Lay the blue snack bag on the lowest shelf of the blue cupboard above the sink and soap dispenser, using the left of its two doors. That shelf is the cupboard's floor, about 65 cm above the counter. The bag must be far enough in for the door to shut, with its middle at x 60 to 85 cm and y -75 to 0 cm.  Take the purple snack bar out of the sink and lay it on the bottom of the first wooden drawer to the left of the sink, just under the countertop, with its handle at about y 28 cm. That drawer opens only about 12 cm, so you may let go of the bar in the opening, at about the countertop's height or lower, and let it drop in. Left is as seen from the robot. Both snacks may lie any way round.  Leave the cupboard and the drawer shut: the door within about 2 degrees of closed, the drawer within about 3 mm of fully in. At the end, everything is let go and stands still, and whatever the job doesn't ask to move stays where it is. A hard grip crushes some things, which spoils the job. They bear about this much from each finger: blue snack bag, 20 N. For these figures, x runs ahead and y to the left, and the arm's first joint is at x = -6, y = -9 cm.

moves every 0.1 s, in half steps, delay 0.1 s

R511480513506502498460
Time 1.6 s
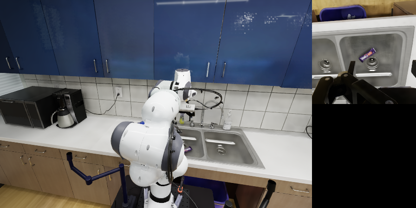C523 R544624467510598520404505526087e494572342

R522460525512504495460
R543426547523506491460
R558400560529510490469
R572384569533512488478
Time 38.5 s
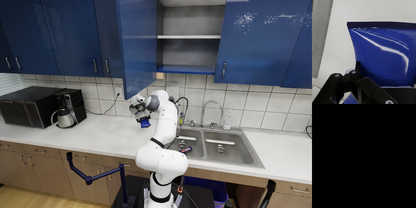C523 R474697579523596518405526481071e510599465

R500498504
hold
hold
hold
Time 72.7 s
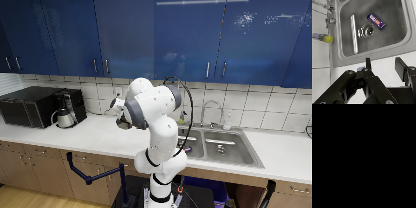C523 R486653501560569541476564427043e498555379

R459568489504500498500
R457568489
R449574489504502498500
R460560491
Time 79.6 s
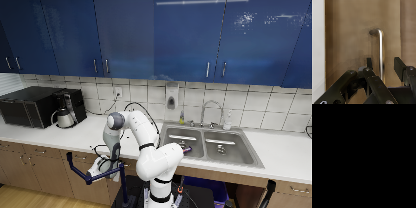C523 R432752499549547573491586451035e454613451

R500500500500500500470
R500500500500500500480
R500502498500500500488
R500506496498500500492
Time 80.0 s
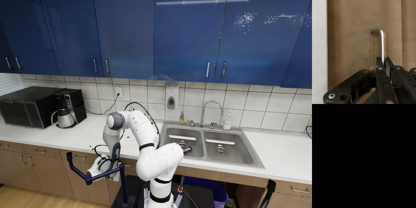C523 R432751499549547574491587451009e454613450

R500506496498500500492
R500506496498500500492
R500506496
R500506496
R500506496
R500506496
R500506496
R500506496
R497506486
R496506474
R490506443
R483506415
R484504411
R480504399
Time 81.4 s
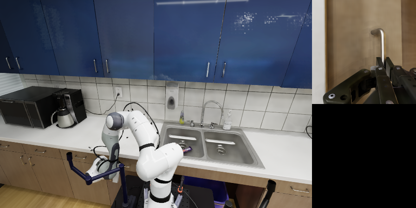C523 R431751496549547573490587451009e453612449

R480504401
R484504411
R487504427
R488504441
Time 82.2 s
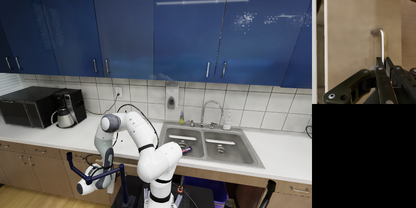C523 R427751474548548573491586450009e446612443

R494504470
R494504470
R494504470
R494504474
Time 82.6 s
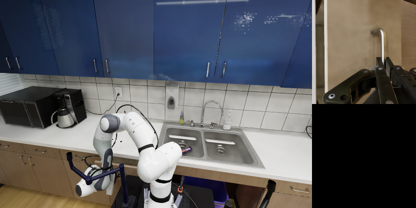C523 R427751471548548573491586449009e446612442

R495504480
R497504486
R497504490
R499504490
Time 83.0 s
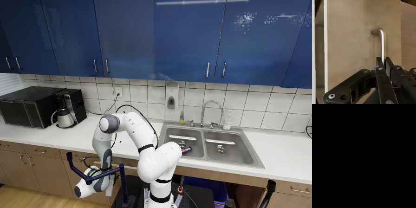C523 R426751469548549573490586449009e445612441

R499504492
R499504492
R499504492
R499504492
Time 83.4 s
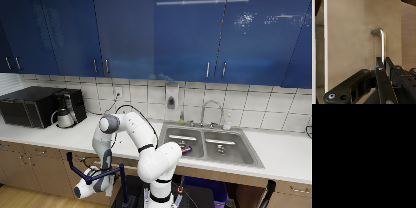C523 R426751469548548573491586450009e445612441

R499504492502502500540
R499504492502502500540
R499504492502502500540
R500498504504500498540
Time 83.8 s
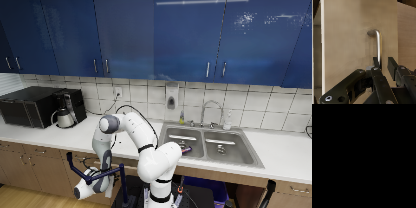C523 R426752467548549573490586449024e445613441

R499494514504500498540
R497492518504500498537
R495494516502500500528
R497496512500500500519
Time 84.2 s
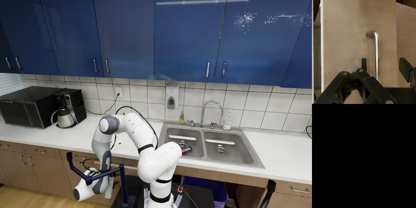C523 R426752467549547573490586451059e444614441

R499498508500498498510
R502500504
hold
hold
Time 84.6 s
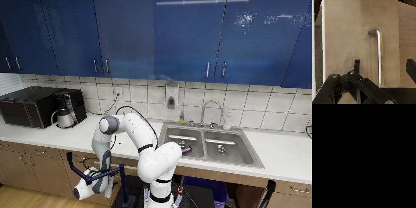C523 R426752468549547573490587451074e444614441

hold
hold
hold
hold
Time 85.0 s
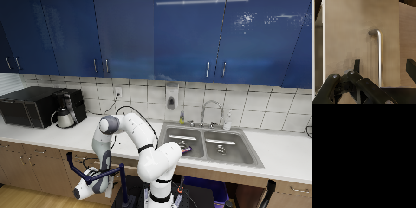C523 R426752468549547573491587451074e444614441

hold
R487484481498500502500
R474470462
R473432458484502501500
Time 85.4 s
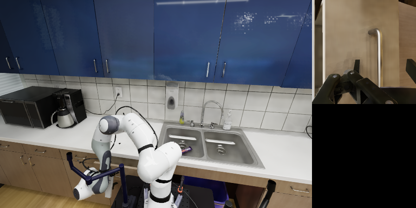C523 R425752467549547573491586450074e444613441

R474394460472504498500
R491366487460506497500
R509354513452508499500
R536356534446508501500
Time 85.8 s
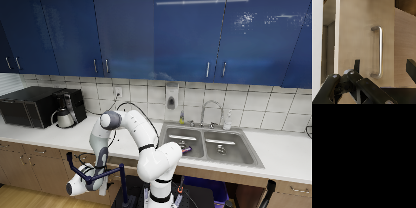C523 R420741462551555566492579440074e449604440

R555364544444506500500
R581380551446502501500
R599392556450498503500
R605416553460494503500
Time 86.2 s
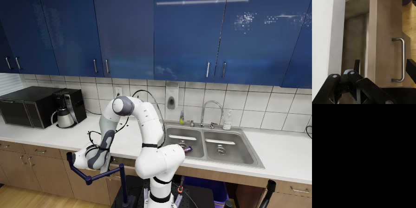C523 R426724470553571546491559420074e467586443

R603434549470492504500
R596448540476492504500
R567462520484494503500
R565466522486494503500
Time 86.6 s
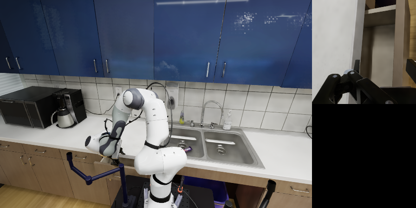C523 R440716479551578535493544411074e482574440

R564470526488494505500
R576470535486492505500
R562474530490496505500
R568474534492496505500
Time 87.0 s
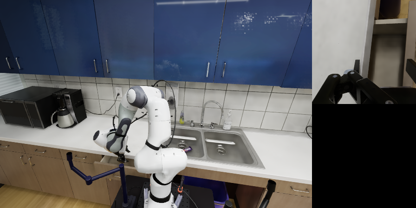C523 R449715484549581531496537407074e489570438

R570476536492494505500
R578476541490492505500
R564476534492494505500
R566476536492494505500
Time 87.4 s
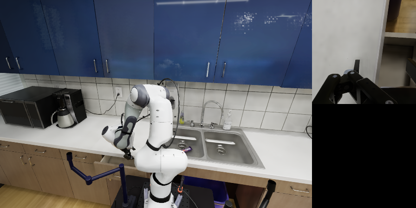C523 R457714489547584528499532405074e494567435

R568476538492494505500
R577476543490494505500
R562478534494496506500
R564480536492496505500
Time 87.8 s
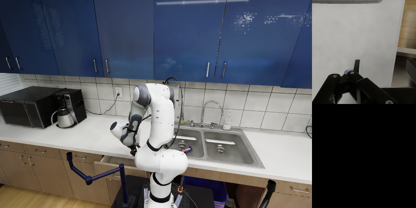C523 R469713496545586524502526403074e499565433

R566480536492494505500
R573478543490492505500
R560480534492496505500
R562480536492496505500
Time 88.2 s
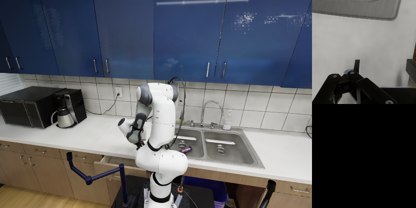C523 R479712502543588521506520402074e503564433

R561478542492494505500
R569478550490494505500
R555478544494496506500
R557480546494496506500
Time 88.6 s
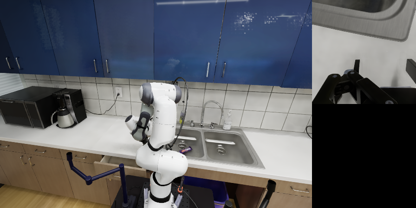C523 R489711507541590517509515401074e507564432

R561482546492494507500
R569484552490494507500
R553486543492496507500
R555490546492496507500
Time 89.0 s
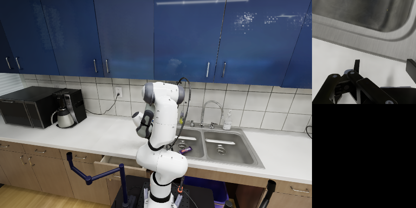C523 R499709513540591514512510401074e510564432

R555494548490496507500
R565496554487494509500
R551500547490496507500
R557502548490496507500
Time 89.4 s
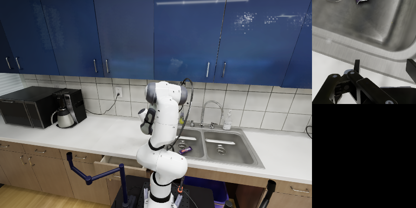C523 R509707519538592511516505401074e514565433

R559502550488496507500
R569500554485496509500
R555500546490498507500
R561504546490496507500
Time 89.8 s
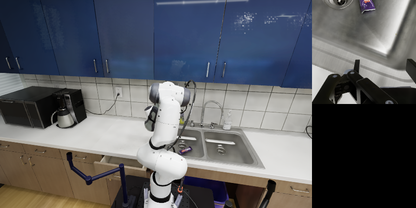C523 R518706525536593507520500402074e519567436

R565510544489496509500
R573510547487494511500
R560510538489498509500
R564514538491498511500
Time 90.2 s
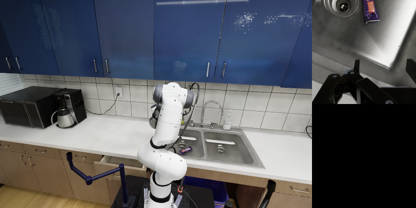C523 R528707531533594504524496403074e524570438

R566518536491496513500
R576520539491494515500
R562518532491496511500
R566522532493496514500
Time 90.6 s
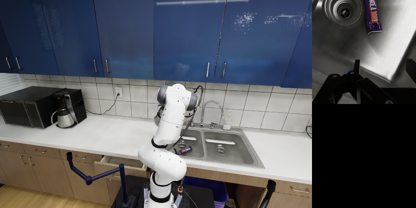C523 R538708535529596502528494404074e529574440

R568528530493496518500
R576532531493494520500
R562526526495496518500
R565532524497496520500
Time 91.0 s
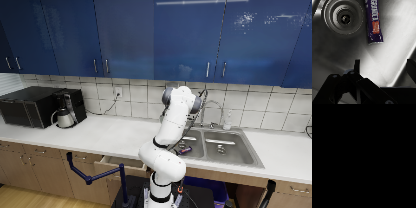C523 R549712538523597500533493406074e536578442

R565538522497496522500
R569540522498494524500
R557534522499496522500
R549532519501498520500
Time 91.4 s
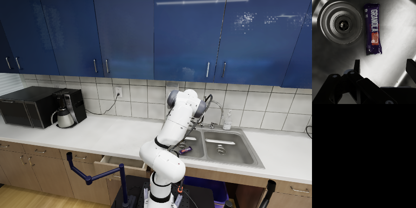C523 R560716539515599499537493407074e543584443

R539528518501498520500
R531524518501498518500
R527520516501500518500
R523516513501500516500
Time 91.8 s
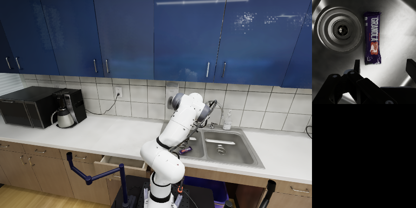C523 R567721540509600499540496408074e549589444

R517514511501502514500
R515510511501502512500
R513510509499502512500
R513508509499502512500
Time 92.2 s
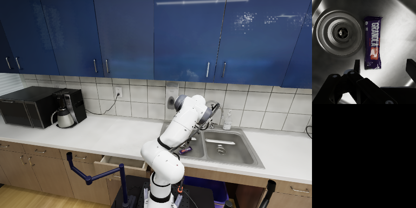C523 R570723541505600500541498409074e552592444

R513508509499502512500
R510506507499502510500
R506504506499502510500
R502500506499504508500
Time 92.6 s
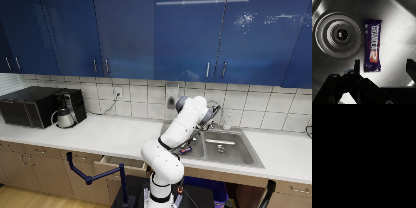C523 R572724541503600500542498409074e554594444

R500498506499504508500
R498498504499504508500
R498498504499504508500
R500498504502504506500
